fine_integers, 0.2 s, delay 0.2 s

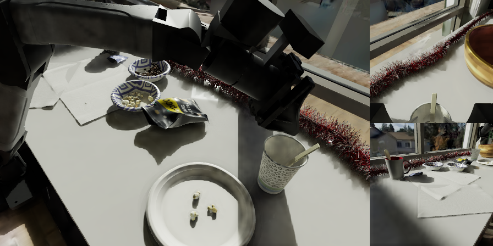R 420 -438 187, 62 -64 -45, -72 -69 0, 36. Camera 58 -543 476, 51 53 -67, 74 -67 3
42005,-43792,18688,21832,-9285,13420,3620

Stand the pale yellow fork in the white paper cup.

38092,-39071,19865,22963,-9786,12112,3657
